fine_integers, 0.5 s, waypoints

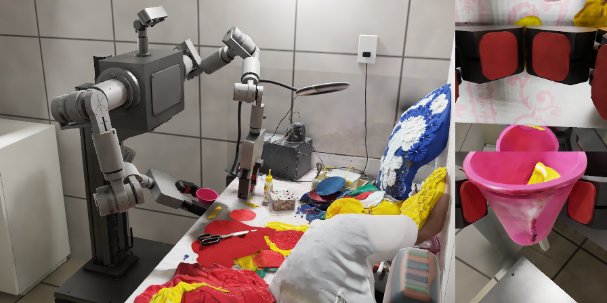R 196 121 -54, 52 68 -51, 67 -70 -25, 56. L 370 121 -8, -11 1 -99, -1 -100 -1, 1. Camera 939 -1679 890, -32 88 -34, 94 34 0
19604,12051,-5350,-22176,-7130,-10828,5598,36985,12083,-756,-31302,218,1712,106

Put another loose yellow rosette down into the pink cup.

19571,12122,-5366,-22189,-7101,-10851,4514,34945,12076,-783,-31307,250,1710,0
